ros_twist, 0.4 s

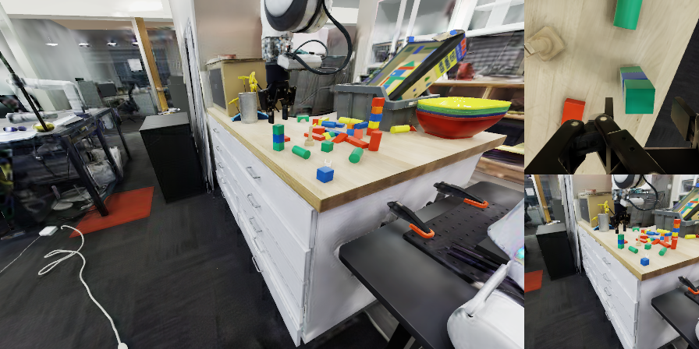R 558 225 109, 2 0 -100, -25 97 0, 57. Camera -9 534 249, 81 -34 -47, -41 -91 -6

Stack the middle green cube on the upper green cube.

twist: {linear: {x: -0.001, y: 0.000, z: 0.001}, angular: {x: 0.00, y: 0.01, z: 0.00}}
gripper: {position: 0.057}
